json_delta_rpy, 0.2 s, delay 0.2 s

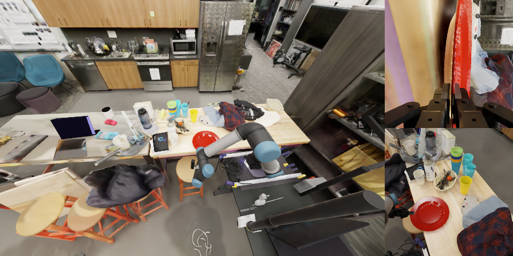R 466 -100 20, -40 -90 -19, -8 -18 98, 3. Camera 662 436 980, -11 -65 -75, -99 16 0

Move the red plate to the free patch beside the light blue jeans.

{"arm": {"grip": 0.19}}
